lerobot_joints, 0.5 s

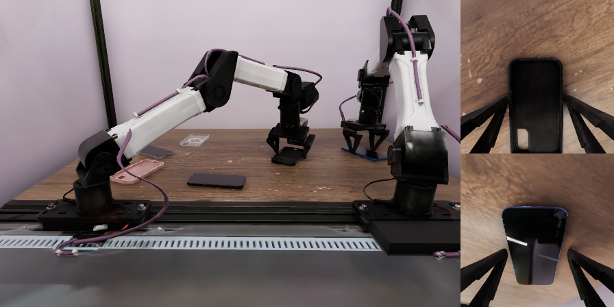R joints -13 133 103 -63 -1 -36, 420 -400 16, -4 2 -100, 39 -92 -4, 88. L joints -53 156 143 -56 -10 -23, 387 -150 16, 36 -15 -92, -46 -89 -3, 88. Camera -477 36 303, 95 1 -32, 1 -100 0
{"right_j1.pos": -13.1, "right_j2.pos": 132.7, "right_j3.pos": 102.7, "right_j4.pos": -62.6, "right_j5.pos": -1.0, "right_j6.pos": -36.3, "right_grip.pos": 100, "left_j1.pos": -52.5, "left_j2.pos": 156.4, "left_j3.pos": 143.1, "left_j4.pos": -56.3, "left_j5.pos": -9.8, "left_j6.pos": -23.2, "left_grip.pos": 100}

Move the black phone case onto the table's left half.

{"right_j1.pos": -12.9, "right_j2.pos": 132.9, "right_j3.pos": 102.7, "right_j4.pos": -62.5, "right_j5.pos": -1.0, "right_j6.pos": -35.9, "right_grip.pos": 100, "left_j1.pos": -52.5, "left_j2.pos": 156.4, "left_j3.pos": 143.1, "left_j4.pos": -56.3, "left_j5.pos": -9.8, "left_j6.pos": -23.2, "left_grip.pos": 98}
